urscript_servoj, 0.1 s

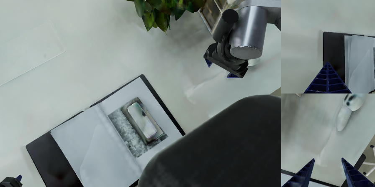R joints -22 -78 33 -119 -64 79 19, 270 -357 115, 4 -13 -99, -91 -41 2, 66. L joints 7 36 20 -113 59 81 87, 320 346 111, 43 -29 -86, 3 -94 34, 0. Camera 151 29 896, 24 -15 -96, -54 -84 0
servoj([-0.3827, -1.3527, 0.5718, -2.0719, -1.1144, 1.3791, 0.3323]) # right
rq_move(93) # right
servoj([0.1192, 0.6218, 0.3538, -1.9637, 1.0318, 1.4105, 1.5202]) # left
rq_move(255) # left

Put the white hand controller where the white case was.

servoj([-0.2472, -1.4371, 0.4551, -1.9638, -1.1834, 1.2997, 0.3709]) # right
rq_move(91) # right
